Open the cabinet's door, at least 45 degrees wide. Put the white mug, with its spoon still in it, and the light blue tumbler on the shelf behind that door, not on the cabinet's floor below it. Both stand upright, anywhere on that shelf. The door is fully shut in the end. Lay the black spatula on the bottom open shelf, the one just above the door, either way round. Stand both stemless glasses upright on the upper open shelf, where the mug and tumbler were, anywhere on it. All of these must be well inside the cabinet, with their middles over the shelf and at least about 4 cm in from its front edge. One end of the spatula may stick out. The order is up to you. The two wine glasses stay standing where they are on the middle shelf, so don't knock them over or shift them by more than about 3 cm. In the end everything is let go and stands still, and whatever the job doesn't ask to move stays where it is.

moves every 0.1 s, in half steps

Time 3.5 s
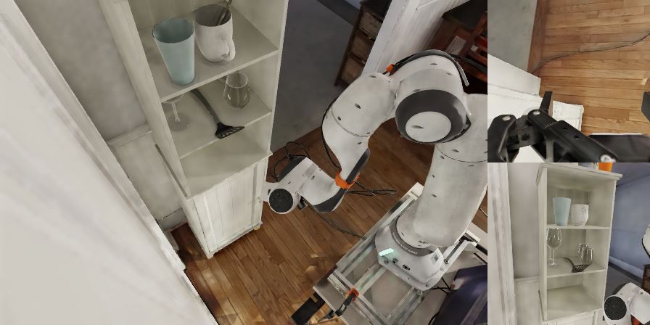C558 R548765387526581552560529426088e588608358

R472584522496462489500
R473568518496466491500
R473578520496464489500
R470584524496460489500
R472568522498466491500
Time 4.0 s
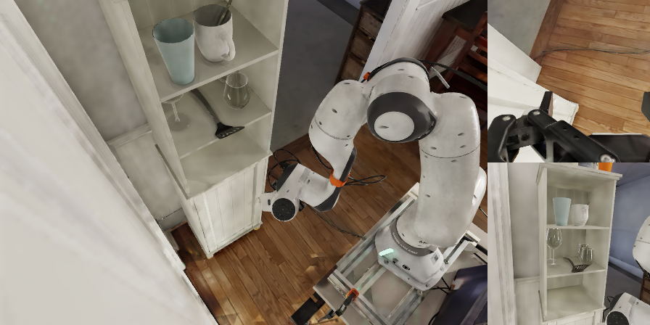C558 R545777390519580557577524441088e580618364

R472578522496464491495
R470584524496458489495
R472568522498466491500
R472576522498464489500
R467584525498458489500
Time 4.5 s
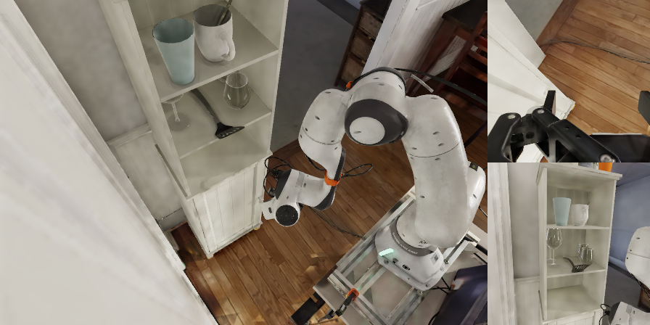C558 R543790394511580559589518459083e573628369

R470568522500464492500
R470578524500462492494
R467584525500458492494
R470568522499466494500
R470576524500462492500
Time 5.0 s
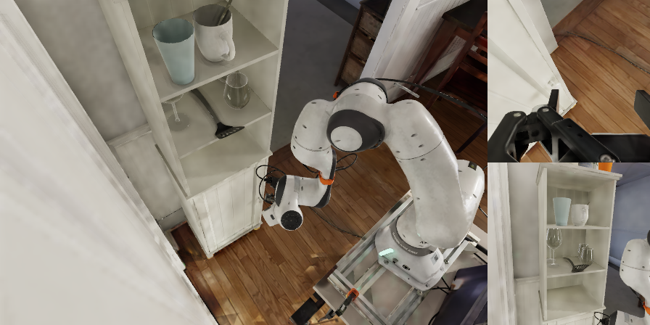C558 R539802397501579561597514481077e568639372

R467582527500458492500
R470568524499464494500
R470578524500462492494
R467584525500458492494
R470570522500464492500
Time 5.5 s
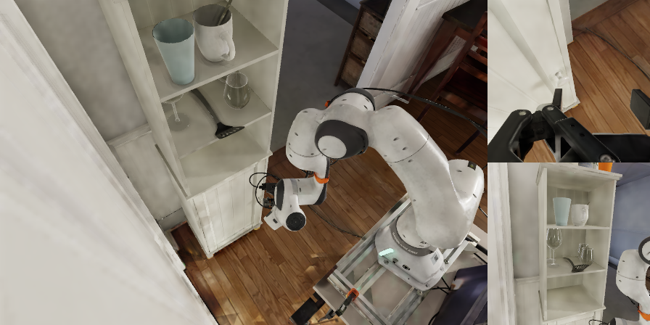C558 R535815401490578561599510504071e564650375

R470578524500462492500
R467584525500458492500
R470568522499464494500
R472574522502464492493
R473572520502464492493
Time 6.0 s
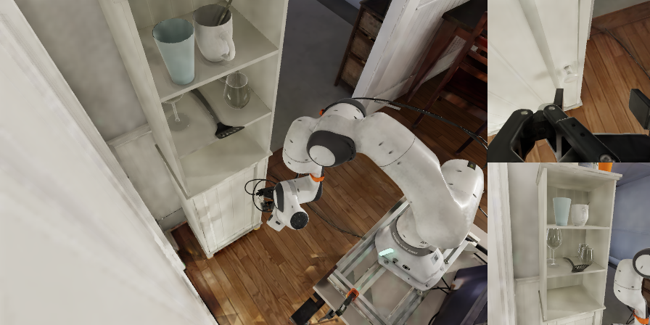C558 R531826405480578559596506526066e562662377

R473570520502464492495
R475566519500468492500
R478558517499472494500
R480548514499476494500
R481540512499480496500
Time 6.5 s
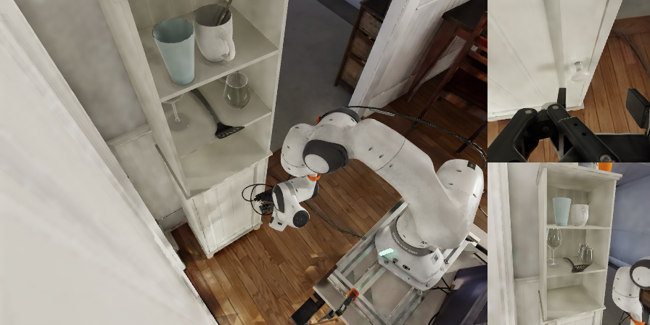C558 R528836408472578556591502542064e561671377

R484532509499482496500
R486528509499484496500
R488526508499486496500
R490524508499486496500
R490524508499486496500
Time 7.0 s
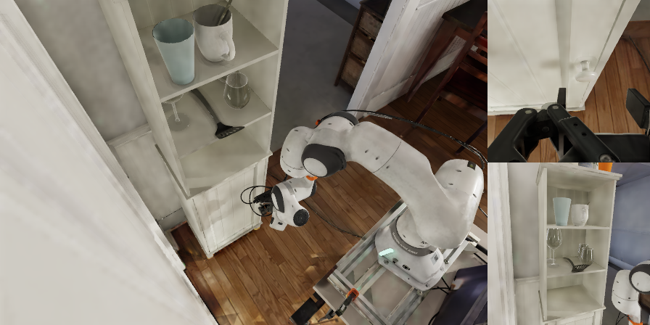C558 R527840409469578554587501548064e562676378

R492518506498490498500e492518488
R493514505498492498500e492514488
R493508503
R494506501
R494504499
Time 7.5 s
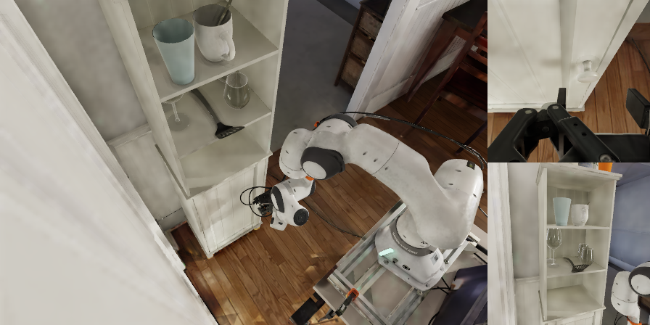C558 R526841409469579553586500551064e561677377

R496504501
R498504502
hold
hold
hold
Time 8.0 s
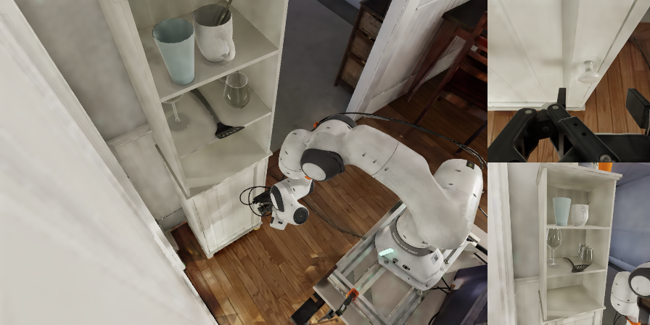C558 R526842410468579552585500552064e561678376

hold
hold
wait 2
R496510509500502500493
R490522516500502500493
R486536525500502500491
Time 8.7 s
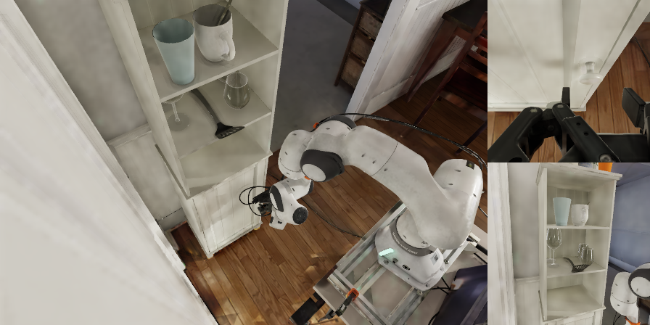C558 R525843410468579552585500552056e561679376

R485546531
R484554535500502500493
R483558537
R484554533500502498494
R487548530
